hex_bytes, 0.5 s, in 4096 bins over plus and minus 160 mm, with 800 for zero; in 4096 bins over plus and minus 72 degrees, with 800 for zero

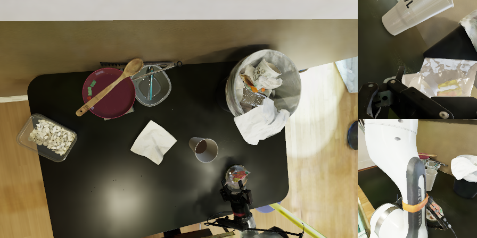R 402 742 -330, -30 13 94, 48 -84 27, 88. Camera 840, 21 98 -5, 98 -21 0

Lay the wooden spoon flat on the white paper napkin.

8027FB7FB800800800000
